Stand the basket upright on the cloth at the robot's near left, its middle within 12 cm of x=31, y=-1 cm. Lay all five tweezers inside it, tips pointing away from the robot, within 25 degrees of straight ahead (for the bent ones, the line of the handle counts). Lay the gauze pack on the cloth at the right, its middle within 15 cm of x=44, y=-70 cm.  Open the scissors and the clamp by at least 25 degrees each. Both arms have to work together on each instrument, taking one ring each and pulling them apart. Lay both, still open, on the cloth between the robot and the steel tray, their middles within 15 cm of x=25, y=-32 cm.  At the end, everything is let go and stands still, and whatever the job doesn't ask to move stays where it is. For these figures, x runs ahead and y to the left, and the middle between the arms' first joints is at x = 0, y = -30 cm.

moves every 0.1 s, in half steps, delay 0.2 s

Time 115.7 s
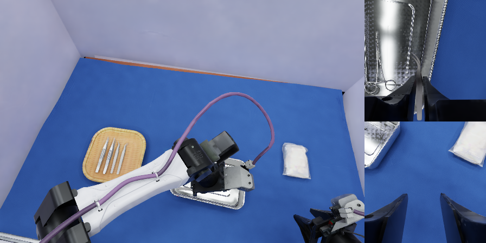C563 R582649265473554580595501531044 L516661279539591487500486401008

L414486563514440502492
L424488564516440500492
L426484565518440497492
L426480568520438498492
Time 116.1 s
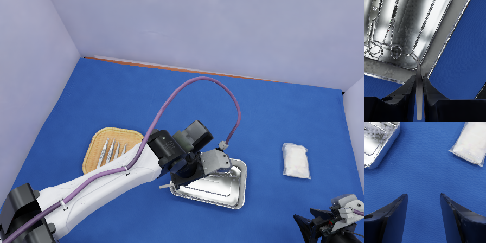C563 R582649265473554580595501531044 L502661285536593496527485405008

L424482570521438497492
L424484570521438500492
L421492567521438500492
L421496567520438501492
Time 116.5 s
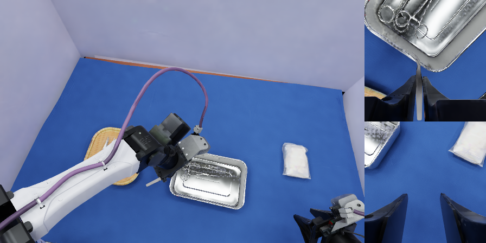C563 R582649265473554580595501531044 L491662292533594508553489416008

L421500567520438501492
L421502567520440501492
L421504567520440501492
L420506566521440503492
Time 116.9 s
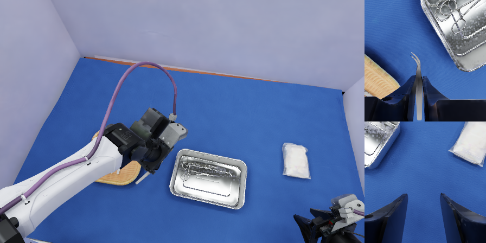C563 R582649265473554580595501531044 L478666300526595519577492436008

L419504567521438503492
L419504567523438504492
L419500567523438504492
L421500564523442504492
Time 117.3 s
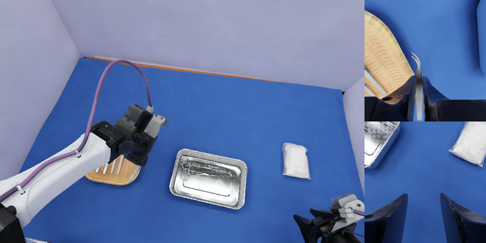C563 R582649265473554580595501531044 L467671308517595527591495460008

L440496551520454504492
L455508540519466506492
L467516532516476506492
L472522526515480505492
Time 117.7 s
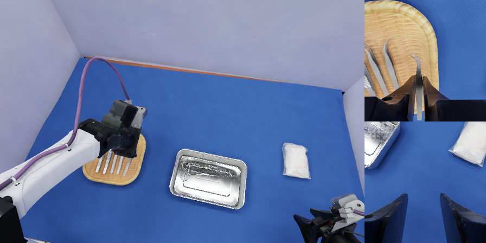C563 R582649265473554580595501531044 L460672314511594532598497478008

L477526520513486506492
L480528520513488506492
L483524517512492508492
L484522518510492506492
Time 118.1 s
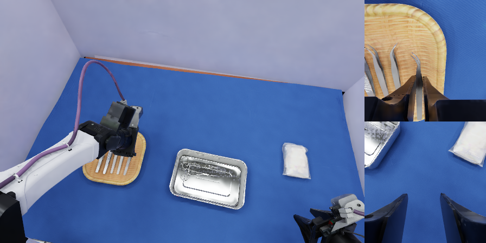C563 R582649265473554580595501531044 L459677314509594534598497483008

L484514518510492506492
L483514517510492506492
L483516514510494506492
L483518514510494506492
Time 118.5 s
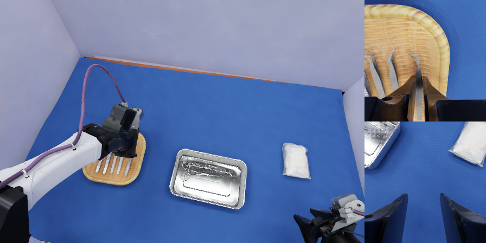C563 R582649265473554580595501531044 L459679315509593534598497483008

L481514513510494506492
L483508514510494506492
L483502514510494506492
L484502513510494506492
